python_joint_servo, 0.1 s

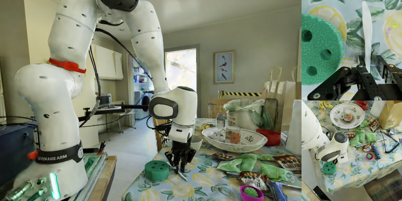R joints 5 20 8 -148 28 165 59, 410 96 14, -4 14 -99, 96 27 0, 22. Camera 264 -482 355, 6 99 -8, 100 -7 -4
arm.servo_j([0.081, 0.354, 0.136, -2.575, 0.481, 2.887, 1.036])
arm.gripper.move(0.022)

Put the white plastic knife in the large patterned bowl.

arm.servo_j([0.083, 0.346, 0.132, -2.584, 0.477, 2.884, 1.038])
